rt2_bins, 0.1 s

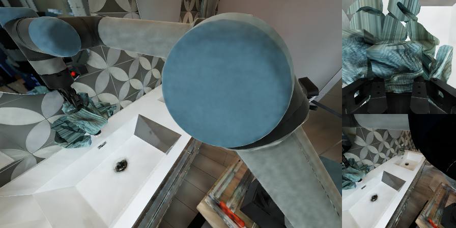R 725 340 225, -3 -1 -100, -99 -16 3, 32. Camera 200 367 527, 52 -56 -65, -73 -68 1

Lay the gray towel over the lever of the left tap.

0 128 128 127 128 128 128 254
